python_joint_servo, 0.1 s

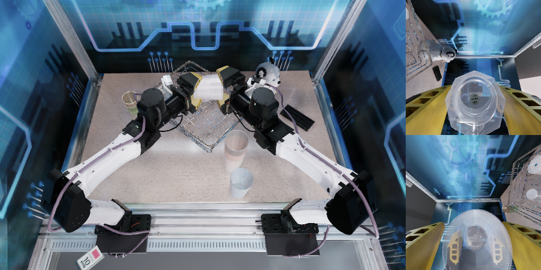R joints 35 75 60 15 -2 90, 360 -43 379, 79 61 0, 0 0 -100, 93. L joints -36 77 60 17 9 -91, 350 18 373, 70 -71 -1, 1 0 100, 72. Camera -173 3 961, 51 1 -86, 0 -100 -1
right.servo_j([0.612, 1.301, 1.042, 0.262, -0.041, 1.572])
right.gripper.move(0.093)
left.servo_j([-0.626, 1.339, 1.047, 0.298, 0.163, -1.587])
left.gripper.move(0.072)

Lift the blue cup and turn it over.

right.servo_j([0.608, 1.257, 1.004, 0.239, -0.042, 1.566])
left.servo_j([-0.588, 1.305, 1.018, 0.267, 0.232, -1.586])
left.gripper.move(0.054)
